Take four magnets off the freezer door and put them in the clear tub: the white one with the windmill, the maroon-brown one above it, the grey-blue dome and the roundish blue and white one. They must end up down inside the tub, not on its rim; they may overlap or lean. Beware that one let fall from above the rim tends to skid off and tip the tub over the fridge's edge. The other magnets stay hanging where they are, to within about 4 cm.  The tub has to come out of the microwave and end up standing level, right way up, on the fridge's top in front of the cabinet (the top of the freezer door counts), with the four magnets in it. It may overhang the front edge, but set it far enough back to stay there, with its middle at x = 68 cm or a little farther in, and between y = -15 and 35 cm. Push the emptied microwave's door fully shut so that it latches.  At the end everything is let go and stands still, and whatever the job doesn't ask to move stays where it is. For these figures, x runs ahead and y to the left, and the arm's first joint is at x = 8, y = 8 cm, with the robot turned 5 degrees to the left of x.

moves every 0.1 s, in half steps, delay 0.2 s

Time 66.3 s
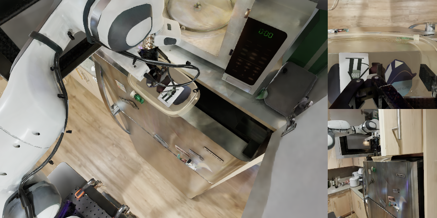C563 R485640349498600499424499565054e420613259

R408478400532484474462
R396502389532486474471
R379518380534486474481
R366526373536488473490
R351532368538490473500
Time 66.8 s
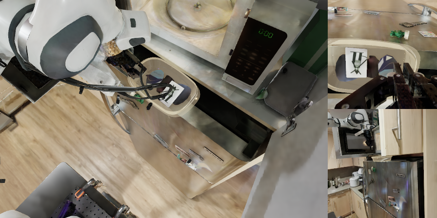C563 R475624339514597521419499559006e403604232

R343534368540494471500
R336530373541494469500
R335526377543496470500
R335524387543498470500
R339522398542498472500
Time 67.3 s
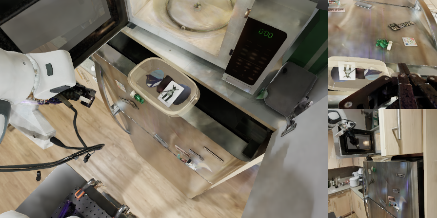C563 R448621320526587542416499554000e381613195

R337522430540500475500
R333520460537502479500
R337518508530508484500
R346516546525512489500
R359514580518514493500
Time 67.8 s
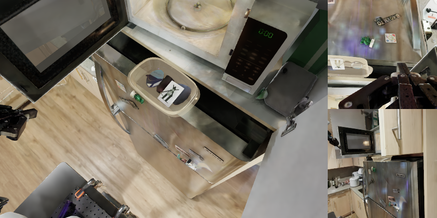C563 R414619306539571559416502554000e366638170

R371510603513516496500
R406500620509514498500
R435492638506514499500
R495492634504508503500
R542492627501504504500
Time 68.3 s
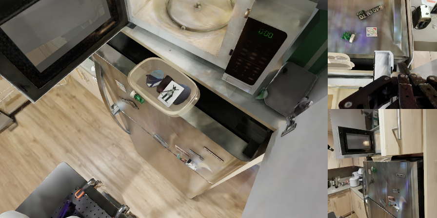C563 R386621318550561561421502562000e356642173

R568496589501500506500
R571498553501498506500
R558498518501494504500
R548496495502494500500
R542496482503494496500
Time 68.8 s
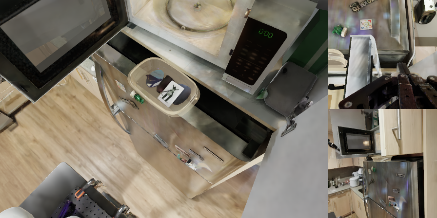C563 R392621335552562559425500566000e351632187

R541502478503494496500
R549506467501494494500
R559508459501496494500
R569510451504496493500
R579510444504496493500
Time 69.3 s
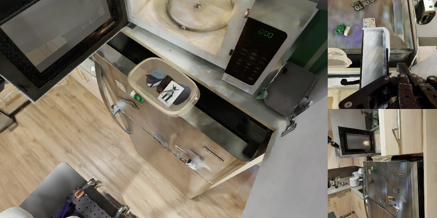C563 R398619333550563559424499565000e353631186

R592510439504498491500
R601510437506498491500
R613512435506496491500
R622514433506496491500
R636516434506496491500
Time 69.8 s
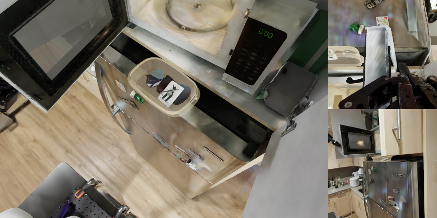C563 R411618324551562559425499566000e355634181

R641518437506496491500
R648518444506496491500
R650518453504496493500
R653518461504496493500
R655518472504498493500
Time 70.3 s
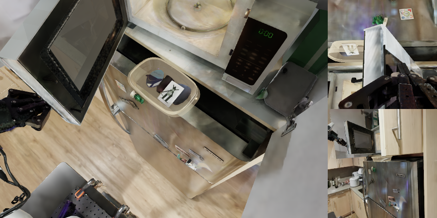C563 R435618313552560561425498566000e358635177

R660518487502498490500
R662518498502498490500
R664518508502498492500
R664516517500500492500
R664512527500500492500
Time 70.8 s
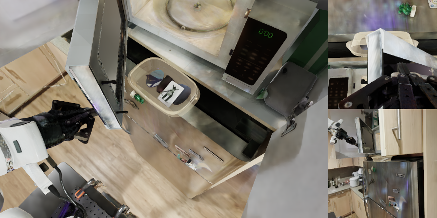C563 R462618308554557563425498566000e363630179

R664506537500500492500
R664504547500500492500
R662504557500498492500
R656502568502498492500
R652502578501496494500
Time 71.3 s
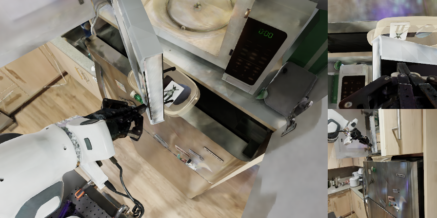C563 R490619311556555562426498568000e375617189

R645502588501496494500
R642500594503496495500
R635498601504498493500
R630498602504498493500
R613498596502500492500
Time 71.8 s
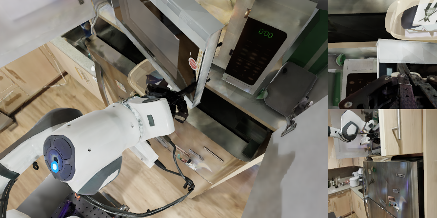C563 R515620324557554563426498568000e394606205

R598496589502500492500
R579496573502500492500
R566494558502498492500
R553494541502498492500
R546494534502500492500
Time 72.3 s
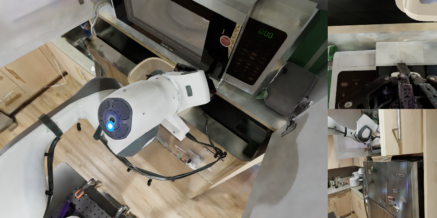C563 R531621340557553563427498568000e407603224

R540494526502500492500
R533494519502500492500
R526494511501500494500
R521494506501500494500
R520494504501500494500
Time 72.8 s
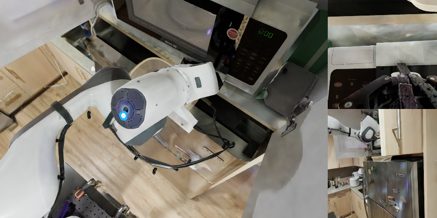C563 R535620344557552564426499567000e410604230

R520496504501500494500
R520496504501500494500
R520496504501502494500
R520496504501502494500
R520496504501502494500
R520496504501502494500
R520496504501502494500
R520496504501502494500
R520496504501502494500
R503492486501502494540
R488488469501502494540
R462484447503500495540
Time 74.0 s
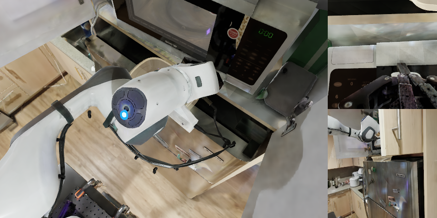C563 R535620344557552563426499567002e410604229

R437484428503500496540
R425492416502500498540
R420500412502498498540
R429508427502498500540
R439516439502498502540
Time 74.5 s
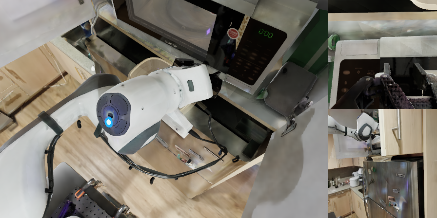C563 R532616339559551563427501568040e407603224

R455522458500498502531
R469524471500498502522
R478524479500500502513
R483522482
R485520483
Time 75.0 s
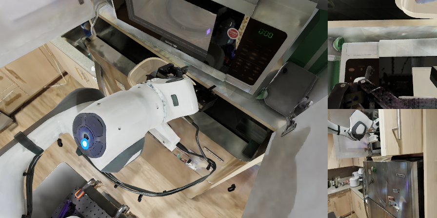C563 R524614331559550564426500568087e401604214

R485518483
R487514483
R490508488
R493502493
hold
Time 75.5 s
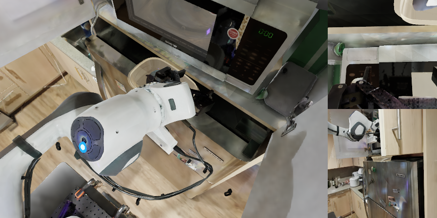C563 R523617329558551563427500568089e400604213

hold
R505498505
R507498506
R507500506
R507500504
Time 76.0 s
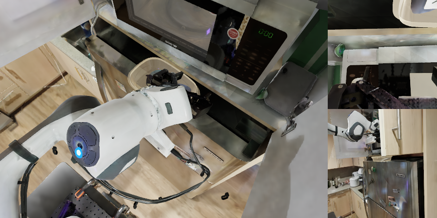C563 R521617328558550564426499568089e399605211

R507500504
R505500503
R505500503
R505500503
R504498501
R504496501
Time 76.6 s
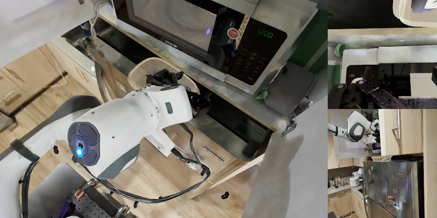C563 R522617329559550564427500568089e399605211

R502496500
R502496500
R502496500
R502496500
hold
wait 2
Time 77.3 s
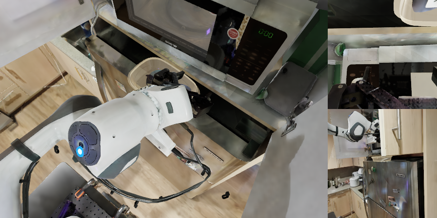C563 R522617329559550564427500568089e399604211

hold
hold
hold
hold
hold
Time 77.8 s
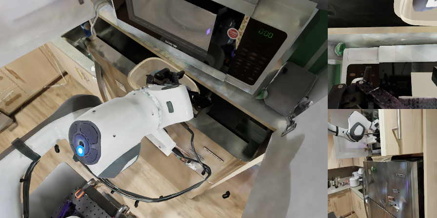C563 R522617329559550564427500568089e399604212

hold
hold
hold
hold
hold
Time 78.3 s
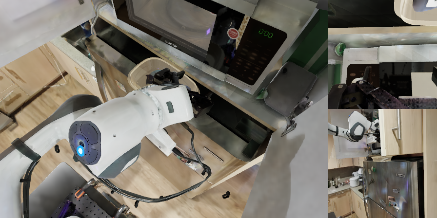C563 R523617329559550564427500568089e399604212

hold
hold
hold
hold
hold
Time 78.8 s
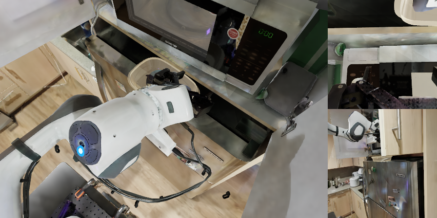C563 R523617329559550563427500568089e399604212

done
